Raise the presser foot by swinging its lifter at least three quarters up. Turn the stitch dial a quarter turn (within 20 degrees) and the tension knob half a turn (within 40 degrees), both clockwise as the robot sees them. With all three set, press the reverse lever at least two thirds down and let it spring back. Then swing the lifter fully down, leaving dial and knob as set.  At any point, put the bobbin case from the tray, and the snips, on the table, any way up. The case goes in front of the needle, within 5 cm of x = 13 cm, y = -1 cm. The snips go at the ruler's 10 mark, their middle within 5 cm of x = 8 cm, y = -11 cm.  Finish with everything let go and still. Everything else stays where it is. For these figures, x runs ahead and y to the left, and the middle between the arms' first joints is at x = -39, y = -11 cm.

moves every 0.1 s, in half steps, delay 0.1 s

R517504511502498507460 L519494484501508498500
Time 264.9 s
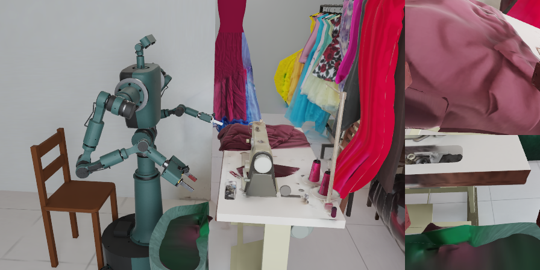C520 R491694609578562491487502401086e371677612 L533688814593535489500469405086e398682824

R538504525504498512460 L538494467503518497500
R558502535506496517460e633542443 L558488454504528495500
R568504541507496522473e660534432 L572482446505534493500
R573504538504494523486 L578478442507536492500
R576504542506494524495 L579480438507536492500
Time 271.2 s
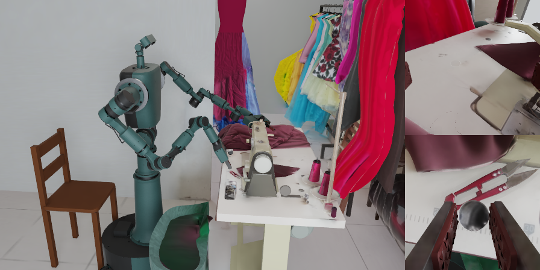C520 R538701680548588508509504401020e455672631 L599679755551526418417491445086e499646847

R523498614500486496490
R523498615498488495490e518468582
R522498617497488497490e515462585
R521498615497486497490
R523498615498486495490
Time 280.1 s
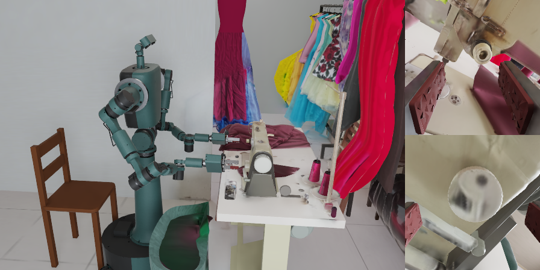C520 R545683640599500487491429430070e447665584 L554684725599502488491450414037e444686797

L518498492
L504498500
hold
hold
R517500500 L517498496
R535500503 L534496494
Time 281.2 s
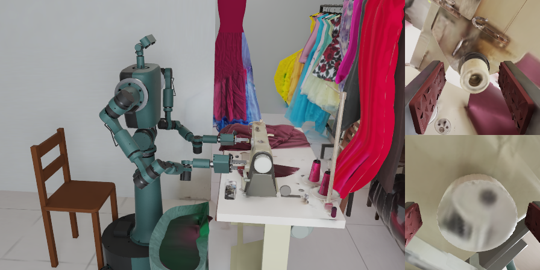C520 R553684641599500488492429430070e451663586 L566683723599500489490450414037e454683793

R502500501500500500474 L502498501500500500476
R500500500500500500488 L500500500500500500490
R500500500500500500491 L500502500500500500493
R502500501500500500491 L500500500500500500493
R501502503499498502491 L500500500500500500493
R499502502511498500490 L500500500533500498490
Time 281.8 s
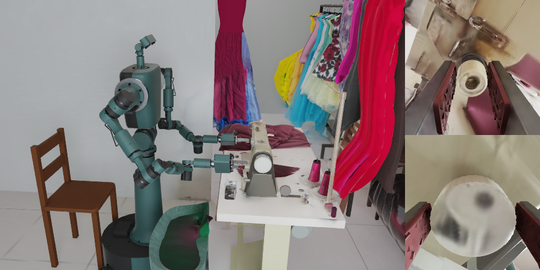C520 R554683640599500488491429430054e451663586 L566683723599500489490450414021e455682792

R500500500525500497490 L500500500564500494490
R500500500536500496490 L500502500580500492490
R500500500542500497490 L500500500590500489490
R499502502546500496490 L500498500590500489490
R501500503550500493490 L499500502592500490490
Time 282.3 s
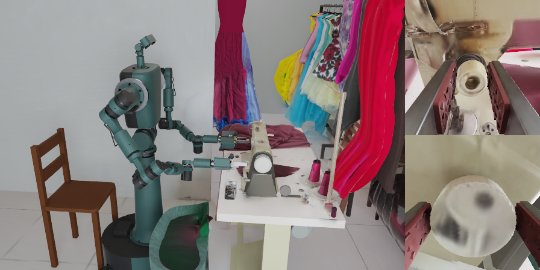C520 R554683640599500488489453412054e449664586 L566683722599500488488518402020e456682793

R501500503552500494490 L499500502592500490490
R499502502551500496490e476520508 L501500503592500490490
R499502502551498496490e476520508 L501500503592498490490
R499502502552498494490 L501500503592498490490
R499502502552500494490 L501498503592500490490
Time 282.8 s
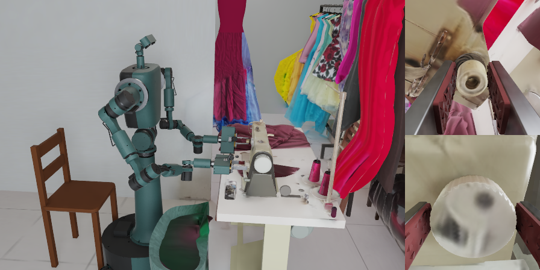C520 R554683639599499487487507401054e444668588 L566683722599501488495593463020e457682794

R499502502551500496490 L499498502592500490490
R501502503551498496490 L501498503592500490490
R501500503552500494490 L501498503592500490490
R499500504547500494490 L499498502590498487490e491500495
R499502504544498495490 L499498502592500488490e490502492
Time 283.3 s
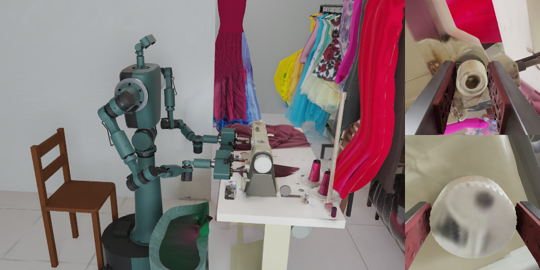C520 R554683639599500487489553416054e441671589 L566684722599501488506586551020e459682795

R500502504536498496490 L499498502583500491490
R501500503529500498490 L501498503571498493490
R499500502515500499515e489510507 L501496503538498495514
R499502502503498499515e492508505 L500496500505500498514
R499502502500500500506 L500500500498500499506
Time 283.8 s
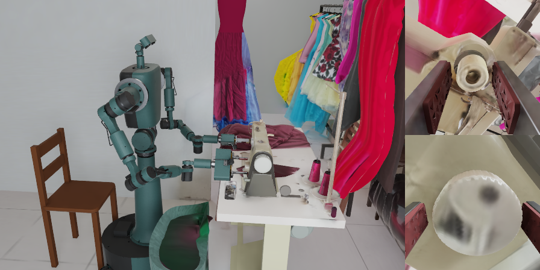C520 R554683641599500489492570429068e439672590 L566683723599501489509550586033e458682794

hold
hold
hold
R485500501 L485500501
R467500502 L467500502
R463500503 L462502505
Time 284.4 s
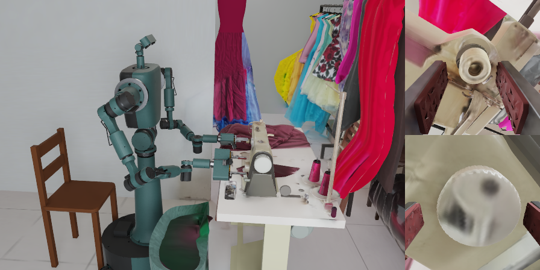C520 R551683641599500488492570430068e438673590 L563682723599500489509551586033e456683795

R463500503 L462504505
R480500503 L478502502e467508498
R495500502 L496502500e479504494
hold
hold
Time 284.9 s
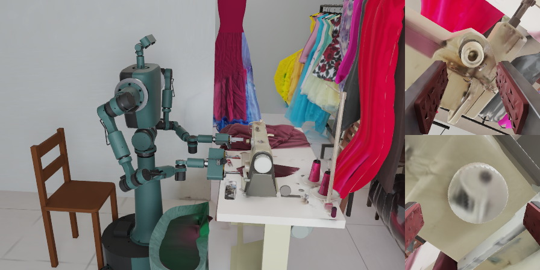C520 R546684642599500488491570430068e435674591 L558683724599500489509551586033e449685796

hold
R505500521500500506500 L484498509482500502500
R510498542502500511500 L468496516464500504500
R511494556503500514500 L475496533447500516540
R513494561503500516500 L486494548434502528540
R515494563504498517500 L502494558431502536537e438510511
